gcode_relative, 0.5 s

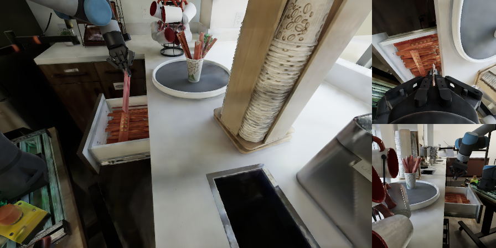R 478 140 105, 0 -44 -90, 78 -57 28, 5. Camera 271 -527 403, 47 56 -68, 78 -63 2

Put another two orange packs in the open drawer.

G91 G1 X-1.4 Y0.5 Z-1.4 A-0.2 B0.5 C0.5 S0.0
